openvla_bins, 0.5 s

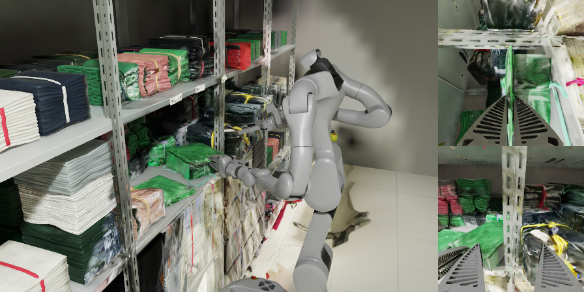R 135 -90 2120, -86 20 47, 39 -32 86, 119. L -45 68 2049, -59 -21 78, 4 96 29, 10. Camera 870, 0 -94 -34

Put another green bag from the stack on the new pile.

128 128 128 128 128 128 252 121 78 121 128 128 127 0
